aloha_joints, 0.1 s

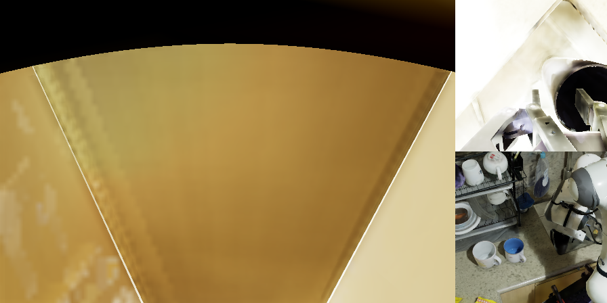R joints -2 18 -14 -150 44 168 3, 388 -154 168, 7 5 -100, 88 48 8, 44. Camera 531 805 1510, -12 -76 -64, -99 15 0
[-0.033, 0.320, -0.243, -2.616, 0.762, 2.940, 0.054, 0.50]

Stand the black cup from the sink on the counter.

[-0.079, 0.370, -0.194, -2.585, 0.809, 2.961, -0.004, 0.51]
